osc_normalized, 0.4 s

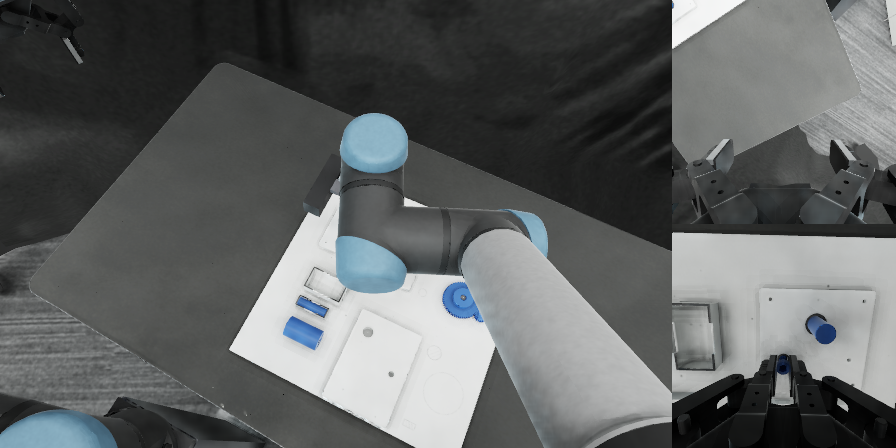R 452 88 47, 0 0 -100, 100 0 0, 11. L 351 469 363, -1 0 -100, -87 50 1, 85. Camera 154 -10 766, 39 19 -90, 44 -90 0

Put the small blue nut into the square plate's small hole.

[0.000, 0.000, -0.015, 0.000, 0.000, 0.000, 0.99, 0.000, 0.000, 0.000, 0.000, 0.000, 0.000, -0.99]
